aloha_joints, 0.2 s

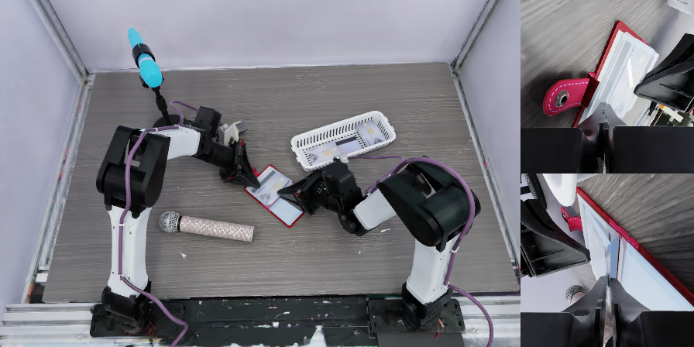R joints 32 108 30 45 -12 82, 305 -30 21, 59 62 -53, -36 -38 -85, 3. L joints -19 126 76 -21 50 -24, 339 43 17, -6 -80 -60, -2 -60 80, 0. Camera -166 14 960, 49 2 -87, -1 -100 -2
[-0.326, 2.203, 1.329, -0.372, 0.880, -0.425, 0.00, 0.551, 1.878, 0.522, 0.787, -0.208, 1.436, 0.03]

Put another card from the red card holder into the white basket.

[-0.326, 2.203, 1.329, -0.372, 0.880, -0.425, 0.00, 0.540, 1.849, 0.484, 0.786, -0.221, 1.430, 0.00]
